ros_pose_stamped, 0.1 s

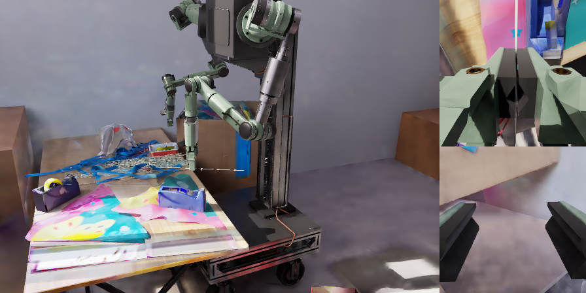R 138 -697 176, -16 -70 -70, -16 -68 71, 52. L 312 146 229, 0 -1 -100, -53 -85 1, 1. Base. Camera 848 1576 869, -39 -85 -34, -91 42 0
right_pose: {position: {x: 0.1385, y: -0.6966, z: 0.1756}, orientation: {x: 0.916, y: -0.108, z: -0.043, w: 0.385}}
right_gripper: {position: 0.0515}
left_pose: {position: {x: 0.3115, y: 0.1456, z: 0.2288}, orientation: {x: 0.961, y: -0.275, z: 0.000, w: 0.003}}
left_gripper: {position: 0.0012}
base: {forward: 0.0000, left: 0.0000, turn_left: 0.000}

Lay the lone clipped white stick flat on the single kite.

right_pose: {position: {x: 0.1385, y: -0.6967, z: 0.1757}, orientation: {x: 0.916, y: -0.108, z: -0.043, w: 0.385}}
right_gripper: {position: 0.0523}
left_pose: {position: {x: 0.3109, y: 0.1447, z: 0.2274}, orientation: {x: 0.960, y: -0.281, z: 0.000, w: 0.002}}
left_gripper: {position: 0.0000}
base: {forward: 0.0001, left: 0.0002, turn_left: 0.000}
